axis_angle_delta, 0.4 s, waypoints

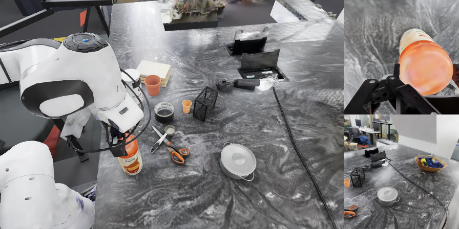R 251 59 167, 1 0 -100, 29 96 0, 73. Camera 284 -285 697, 21 59 -78, 94 -33 0

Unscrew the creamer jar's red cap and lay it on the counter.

position: -0.5 -0.3 -1.0; rotation: -0.01 0.01 1.00 35.9; gripper: 3.2
